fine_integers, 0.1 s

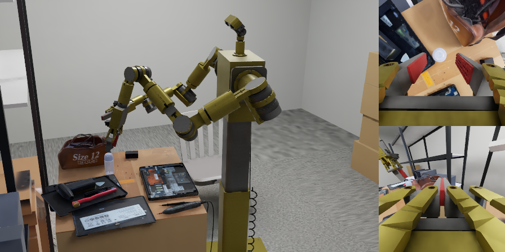R 671 -63 158, 61 79 -6, 78 -61 -8, 0. L 627 261 130, 30 -10 -95, -34 -94 0, 57. Base. Head 0 43. Camera 509 2004 852, -12 -93 -34, -99 13 0
67099,-6272,15770,-17474,-7703,-15783,0,62704,26054,12983,30072,-5226,4874,5652,0,0,0,0,7488

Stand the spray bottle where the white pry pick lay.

67105,-6274,15765,-17463,-7709,-15783,0,63106,26605,12809,30082,-5328,4848,5820,0,0,-2,0,7471
